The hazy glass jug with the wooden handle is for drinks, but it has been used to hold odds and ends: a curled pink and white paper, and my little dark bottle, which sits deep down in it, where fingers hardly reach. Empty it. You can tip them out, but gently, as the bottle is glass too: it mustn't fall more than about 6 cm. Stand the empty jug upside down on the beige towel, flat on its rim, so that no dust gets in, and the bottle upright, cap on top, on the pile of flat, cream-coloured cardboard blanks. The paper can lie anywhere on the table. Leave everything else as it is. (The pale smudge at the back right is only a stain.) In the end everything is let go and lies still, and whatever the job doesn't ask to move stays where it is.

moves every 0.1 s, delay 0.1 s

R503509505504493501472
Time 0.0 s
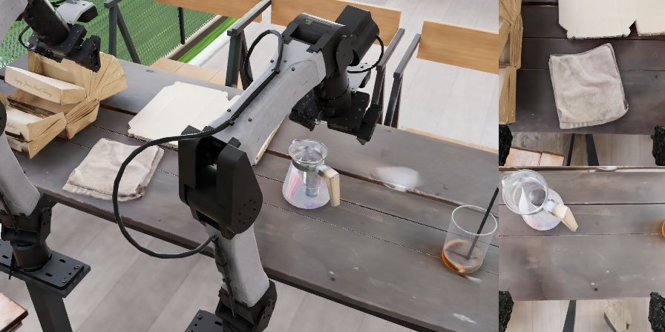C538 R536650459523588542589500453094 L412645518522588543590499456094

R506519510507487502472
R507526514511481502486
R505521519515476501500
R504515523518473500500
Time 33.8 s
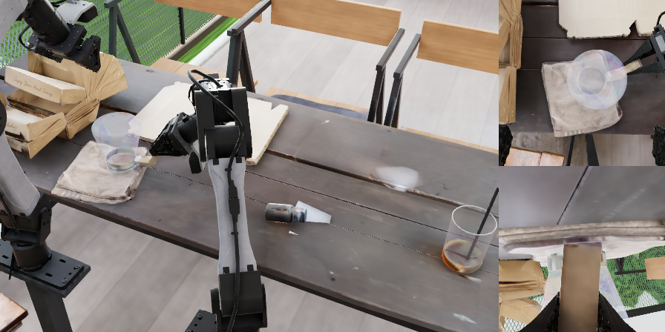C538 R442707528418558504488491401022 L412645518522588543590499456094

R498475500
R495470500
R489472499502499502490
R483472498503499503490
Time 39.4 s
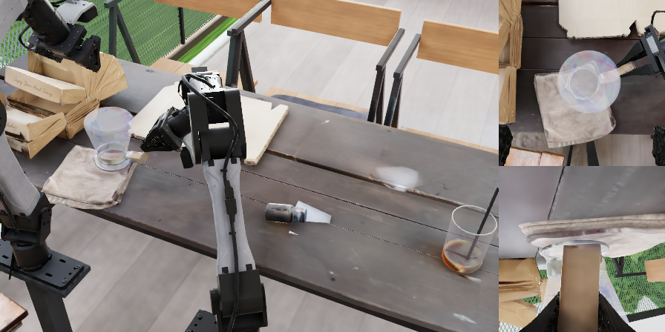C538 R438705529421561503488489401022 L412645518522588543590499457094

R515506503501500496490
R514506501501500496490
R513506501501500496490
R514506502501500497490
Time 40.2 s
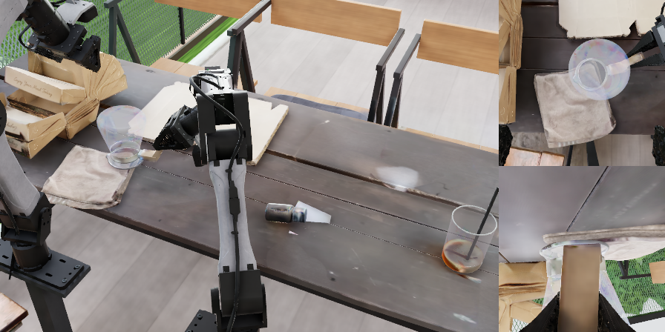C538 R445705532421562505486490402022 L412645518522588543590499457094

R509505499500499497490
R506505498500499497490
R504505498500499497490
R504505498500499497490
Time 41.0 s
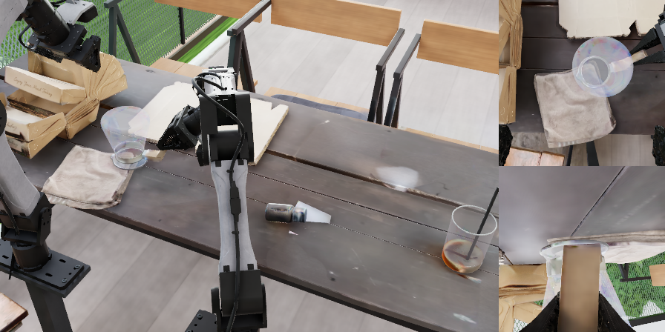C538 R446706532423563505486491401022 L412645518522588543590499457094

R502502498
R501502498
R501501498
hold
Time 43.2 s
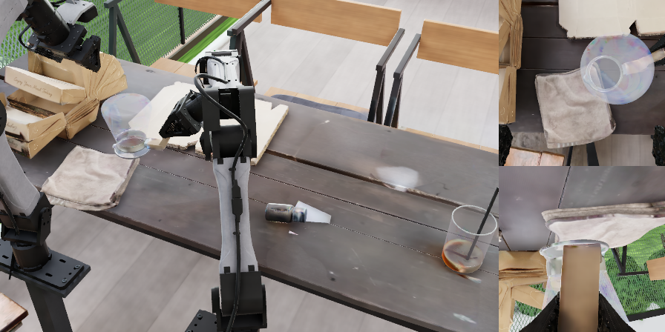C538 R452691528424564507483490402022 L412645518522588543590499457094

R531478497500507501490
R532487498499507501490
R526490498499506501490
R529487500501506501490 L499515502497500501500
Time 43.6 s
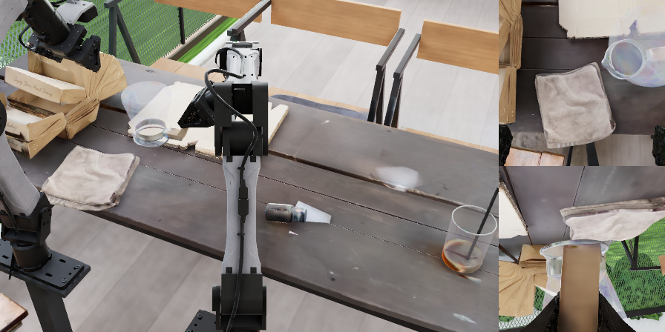C538 R463689528424564512474488404022 L412645518522588543590499457094

R531484502503507500490 L499530503494499502500
R532482503503507500490 L498541505492499503500
R534483504504508500490 L498543507493499504500
R535485505504508500490 L498542511494499504500
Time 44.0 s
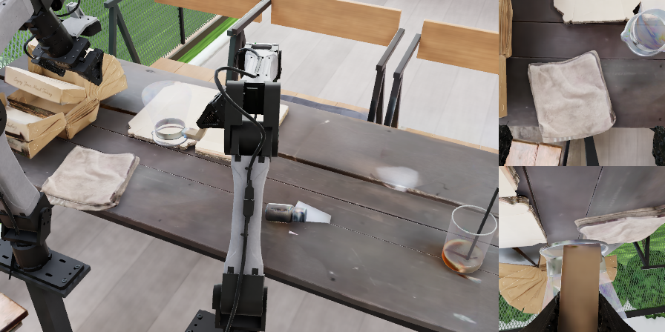C538 R474688529426564518466487407022 L412656517520592534590496457094

R535486505503508500490 L497542512494499504500
R535485507504508500490 L497544513494499505500
R535485507504508500490 L496546513494499505500
R534486508504507500490 L496545512494498505500
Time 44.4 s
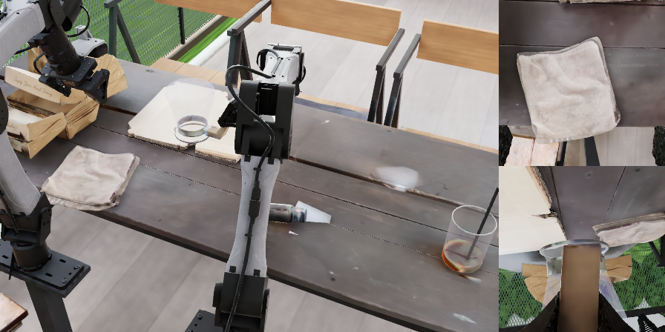C538 R485688530427564524458487410022 L412668519517595527590496457094

R522486507504505500490 L496545511493498505500
R510486505504502500490 L495546511493498505500
R500490503 L495546510493499505500
R497491503 L494547509493498506500
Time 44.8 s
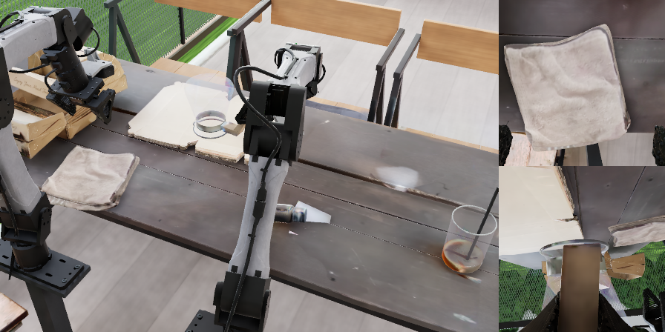C538 R494687531430564530452489413022 L412683521513598517591495458094

R496491503 L494547509493498506500
R496491503 L494545508493498505500
R496492502 L494546506493498505500
R496495501 L494547505494498505500
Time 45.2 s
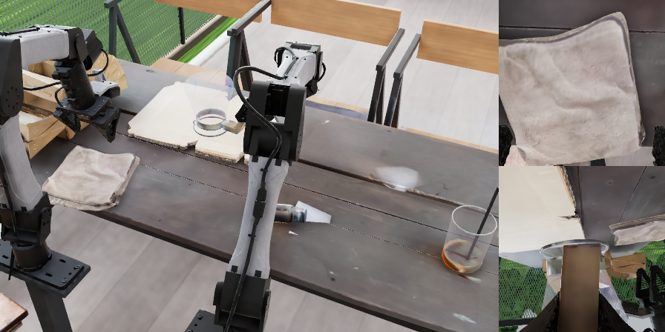C538 R494685532430564531452490413022 L412696524509599510591496459094

R497497500 L494539503495498504500
R498498500 L495538502497498503500
L495534502498498503500
L495531500498498503500
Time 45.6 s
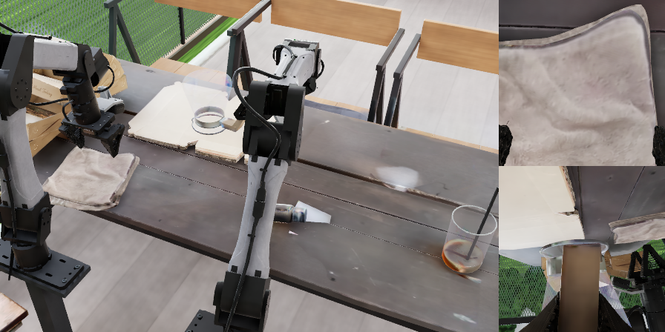C538 R493684532430564531453491412022 L411707525507600506591496459094

L494529499498498503500
L495525498499498502500
L495523498499498502500
L495520497498498502500
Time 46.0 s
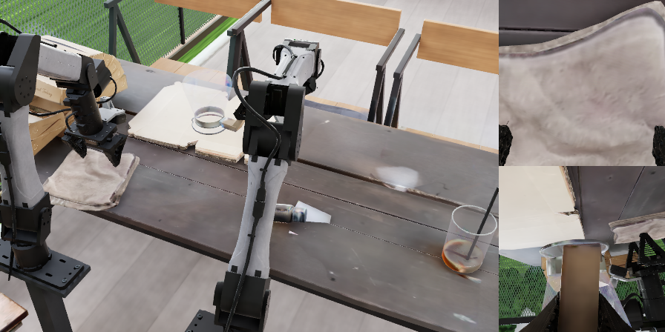C538 R493684532430564531453491412022 L411714525507599507591496459094

L494518497498498502500
L494518496497498502500
L494518495497498503500
L494519494496498503500
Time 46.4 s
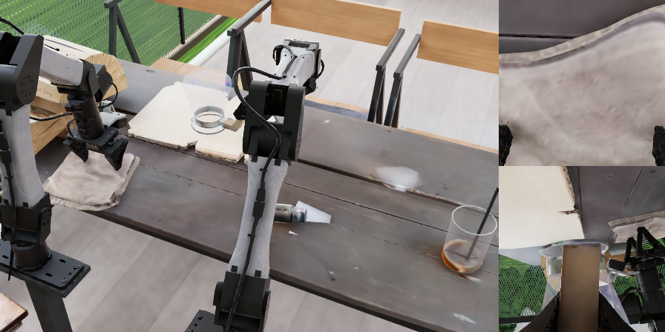C538 R493684532429564531453490412022 L412717526507599508591496459094

L493518493496498503500
L493515493496498502500
L494514493497498502500
L494513492496498502500
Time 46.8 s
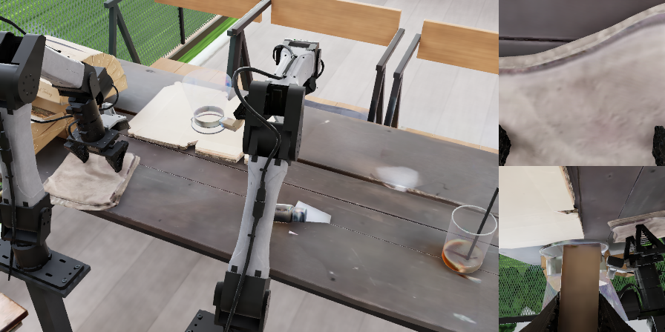C538 R493684532429563531453490412022 L412718526507599508591497459094

L494513492496498502500
L494512492496499502500
L494513492496499502500
L494512492496499502500
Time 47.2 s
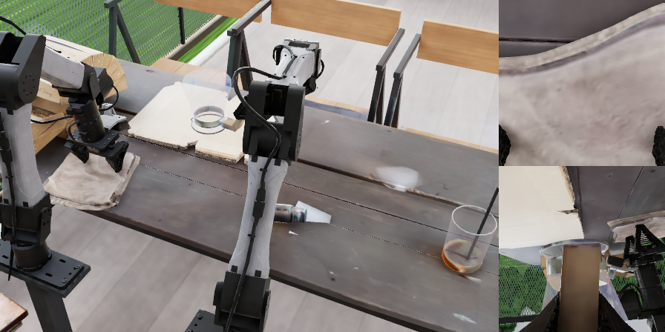C538 R493684532429563531453490412022 L412718527507599509591497459094

L494511492496499502500
L494510492496499502500
L495510492496499502500
L495509492496499502500
L494509491496499502500
L495510491496499502500
L495509492496499502500
L494509491495499502500
L495509492496499502500
L495509492496499502500
L500509495496499502500
L505509498496500502500
L510509501496500502500
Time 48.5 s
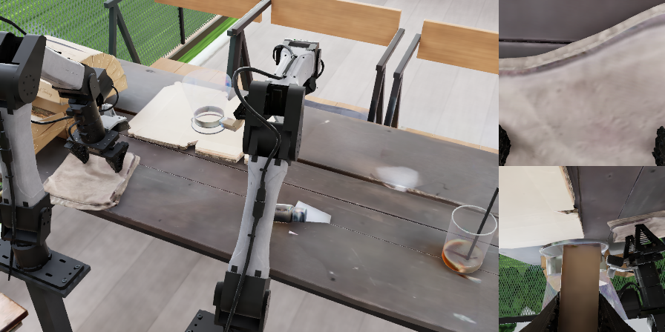C538 R493684532429563531453490412022 L412719527507599509591497459094

L514509504496501502500
L518508507497501501500
L522508510
L526508512499502499500
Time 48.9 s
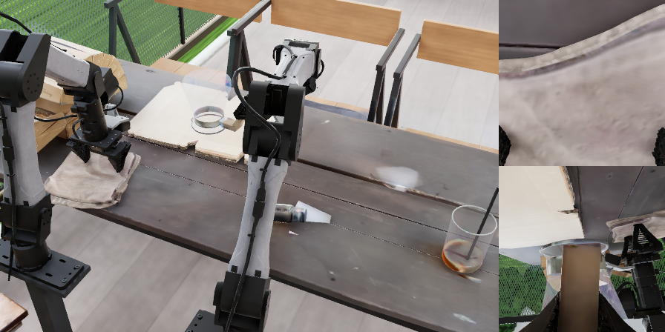C538 R493684532429563531453490412022 L413719528503600506591499459094

L527508512
L527508511
L525508510500502498500
L522508508
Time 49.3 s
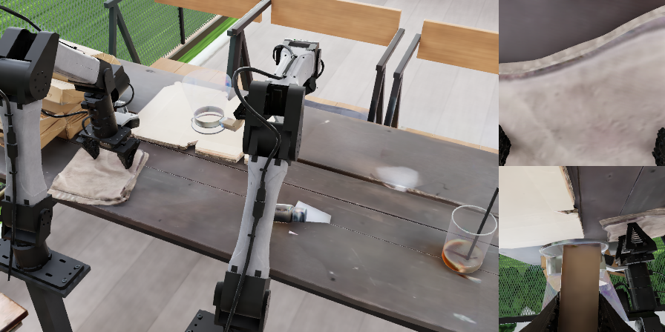C538 R493684532429563531453490412022 L418719531503600506591500458094

L518509506
L518508506
L518508506
L520508507
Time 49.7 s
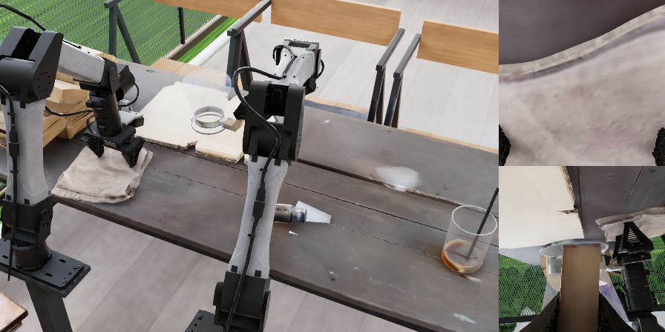C538 R493684532429563531453490412022 L420719532503600505590499457094

L520508507499502498500
L518508506
L516508504
L514508503
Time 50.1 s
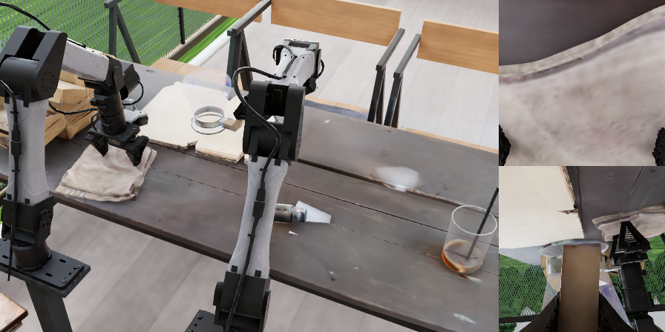C538 R493684532429563531453490412022 L422719534503600505590499457094

L514508503
L514508503
L514508503
L514508502
L513508503
L513508503
L513508502
L513508502
L513508502
L513508502
L513508502
L516505503
L518503504
L518495504
L516489503
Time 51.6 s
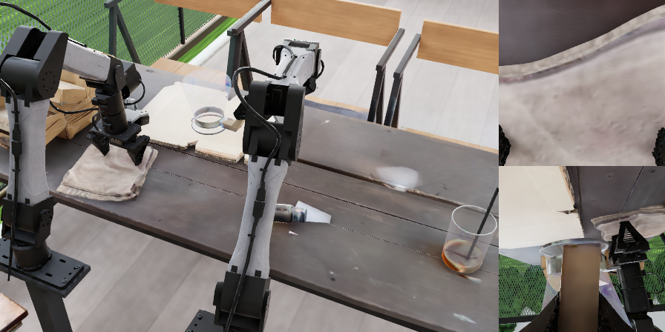C538 R493684532429563531453490412022 L423719534503600505590499456094

L512477500500501498500
L508466498502501498500
L504454494504500497500
L500442491506500496500
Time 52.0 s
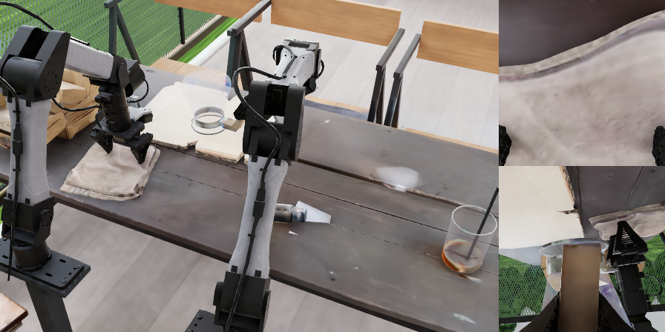C538 R493684532429563531453490412022 L424717534503600505590499456094

L499434490508500495500
L497432489509501494500
L496435486509501494500
L494437485508501494500
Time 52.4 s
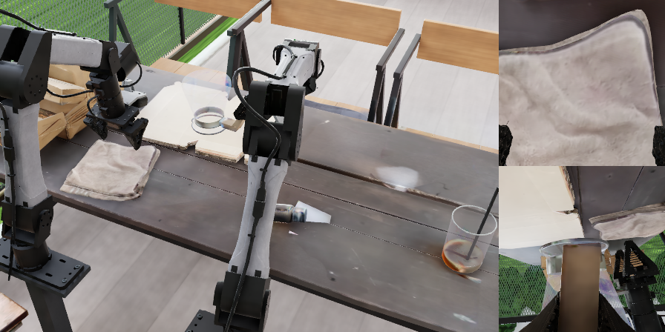C538 R493684532429563531453490412022 L423702532506599514590500457094

L496449487506501495500
L497449487506502495500
L497446487507503494500
L496438486509503493500
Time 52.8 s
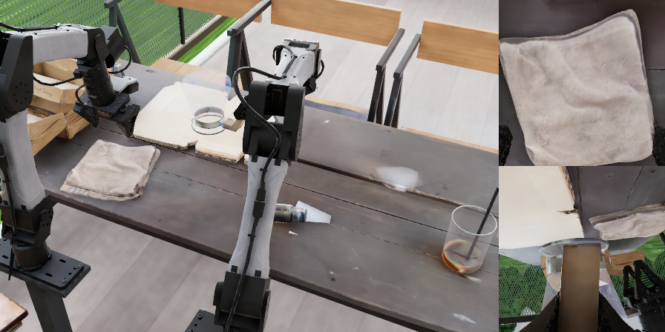C538 R493684532429563531453490412022 L420692529508598518591500458094

L498444489509503494500
L498443487509503494500
L497444485508504494500
L495440483509504494500
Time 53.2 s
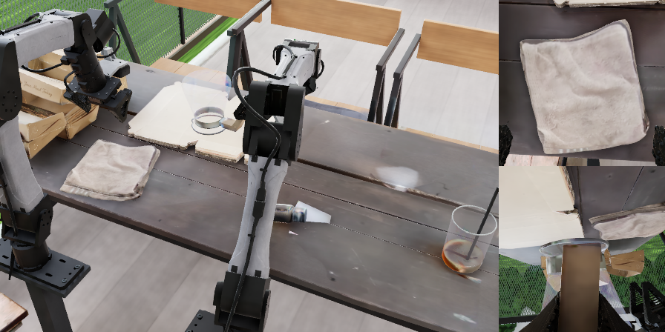C538 R493684532429563531453490412022 L418681527511596524591500459094

L497447485508504494500
R490500498500498500490 L498445484509504494500
R479500497500495500490 L497445482508504494500
R470501496500493500490 L495440480509504494500
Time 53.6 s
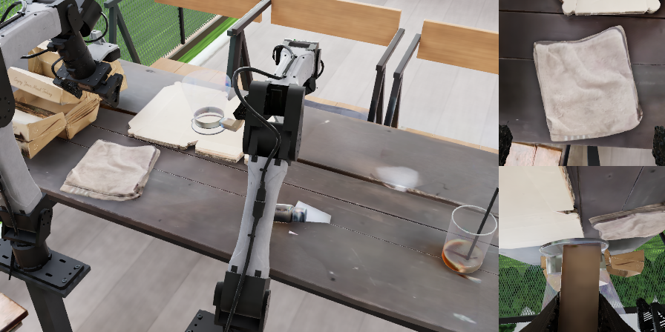C538 R492684532429563531453490412022 L416671526513595530591500460094

R474501495499494500490 L497448482509504495500
R474501495499494500490 L497447479509505495500
R475500495500494500490 L496447478509505494500
R473501494500494500490 L494440478510505494500
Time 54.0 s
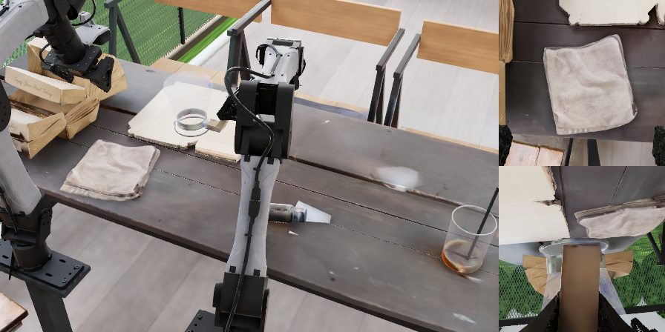C538 R482684531427563525460490409022 L414659523515592535592500460094

R479501495500495500490 L497449479509505495500
R472501493499494500490 L501463480507505496500
R465502492499492500490 L503478481504505497500
R472501493499494500490 L503483484503505497500
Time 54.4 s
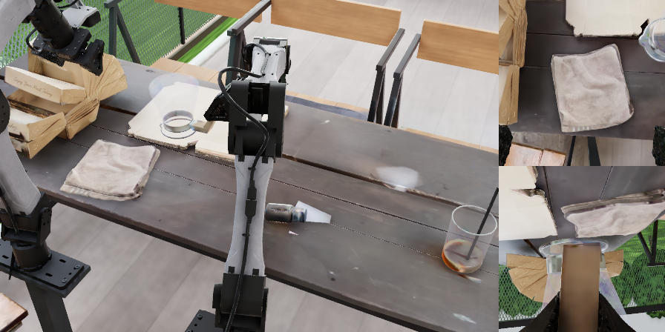C538 R473684530425563520467490406022 L411650521517590540592500460094

R468503493499493500490 L504482487504505497500
R466504493499493500490 L504481488505504497500
R462506492499493500490 L503482490505503497500
R458506492499493499490 L502485493504502498500
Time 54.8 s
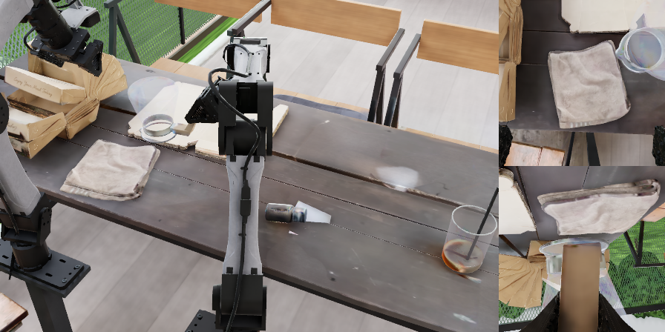C538 R462685527424563513475490404022 L412647519520589541591499458094

R470505494499495499490 L502493497502502499500
R475507495498497499490
R479508497497498499490 L501503501
R481508498497498499490 L501503502
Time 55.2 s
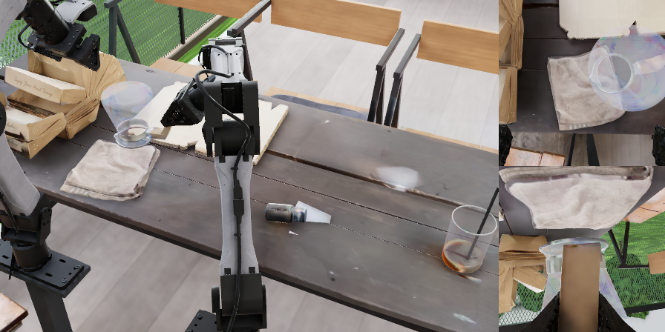C538 R451685525423563507483491402022 L412645518522588543590499456094

R487507499 L500503502
R486504498 L500503502
R487500498499499499490 L500503502
R488500499 L500503501
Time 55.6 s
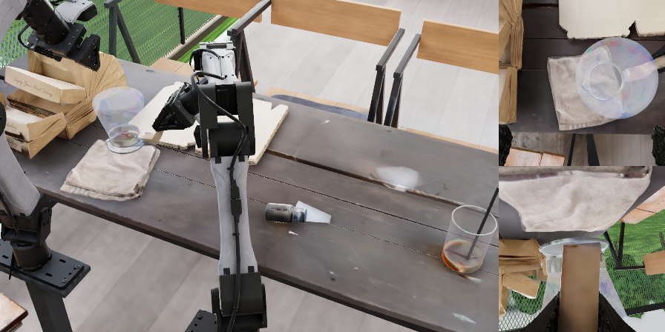C538 R446687524423563504486489402022 L412645518522588543590499456094

R489500499 L500503501
R490501499499500499490 L500503501
R491501500 L500503501
R492502501500500499490 L500503501
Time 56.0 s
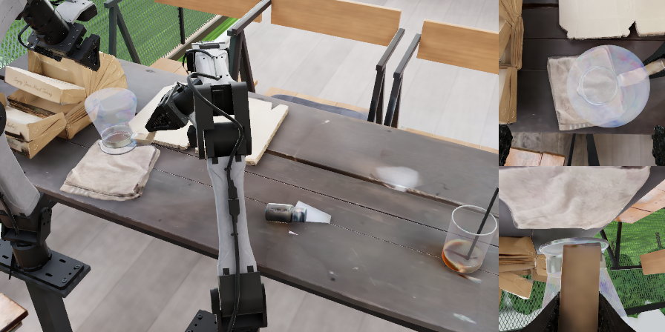C538 R442687523423563502488488401022 L412645518522588543590499456094

R492502501500500499490 L500503501
R494502502 L500502501
R496500502 L500502501
R498499503
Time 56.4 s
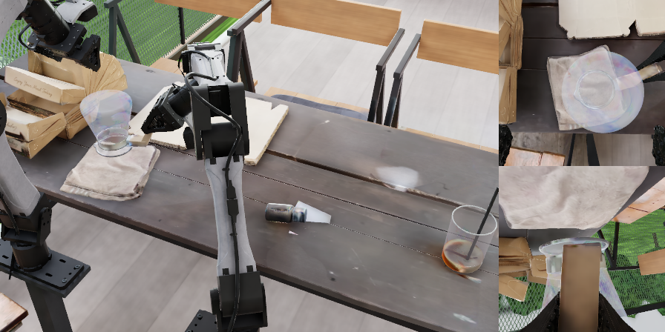C538 R440688523423563501489488401022 L412645518522588543590499456094

R500498503
R500498503
R500499503
R500499503
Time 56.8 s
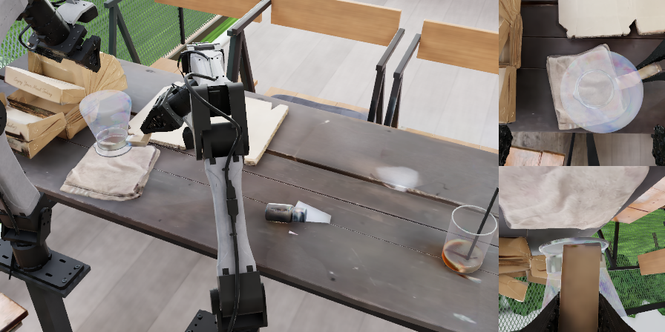C538 R440688523422563501489488401022 L412645518522588542590499456094

R500499502
hold
hold
hold
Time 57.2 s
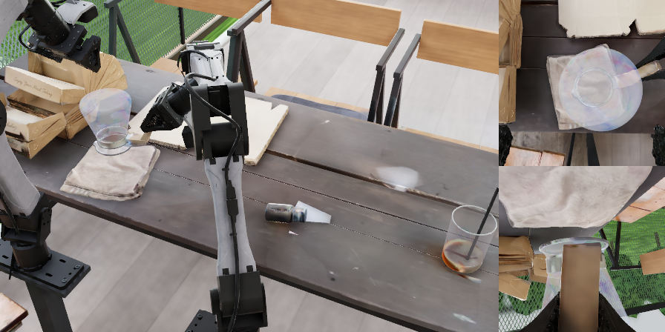C538 R439688523423563502488488401022 L412645518522588542590499456094

hold
hold
hold
hold
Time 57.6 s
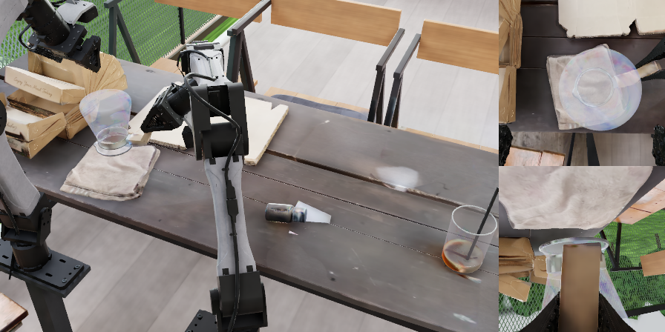C538 R440688524423564502488488401022 L412646518522588542590499456094

R498507503500499501490
R497515506500499502490
R496522508
R495526508499499503490
R495525505499499503490
R496524502499499504490
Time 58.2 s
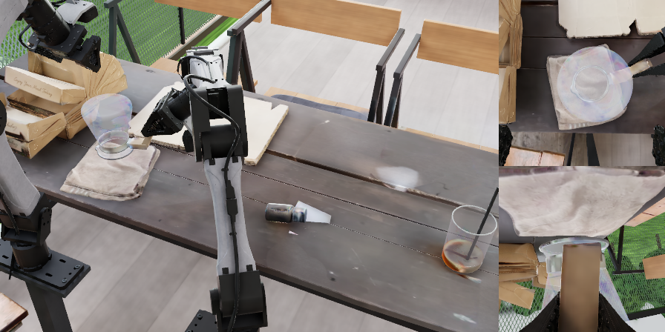C538 R439694527423564503488489401022 L412645518522588542590499456094

R497523499499499504490
R497523497498499503490
R497516497498499503490
R497514497498499504490
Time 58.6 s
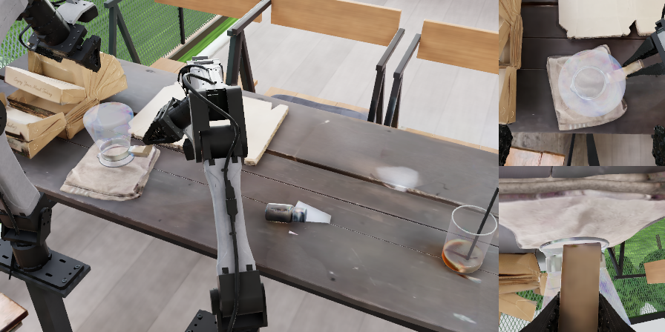C538 R439699527423564503488490401022 L412645518522588542590499456094

R497516496498499503490
R498519494497499503490
R498515494496499503490
R498513495497499503490
